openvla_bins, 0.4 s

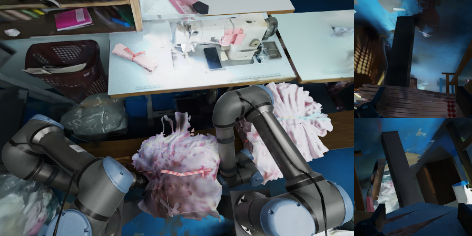R 146 377 1014, -80 57 19, 37 71 -61, 88. L -94 382 1004, 79 32 52, 5 -88 47, 87. Camera 792, 3 -38 -92

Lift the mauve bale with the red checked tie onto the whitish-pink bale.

128 128 128 128 128 128 255 126 121 126 135 132 126 254
